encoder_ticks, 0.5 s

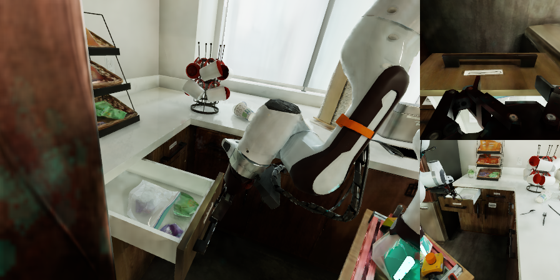R joints 45 12 -12 -148 -20 178 27, 415 296 -30, 26 12 -96, -44 90 0, 88. Camera 152 653 389, 61 -67 -42, -69 -71 12
2564,2190,1910,361,1821,4070,2354,88

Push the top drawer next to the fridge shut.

2545,2307,1917,426,1823,4137,2353,88
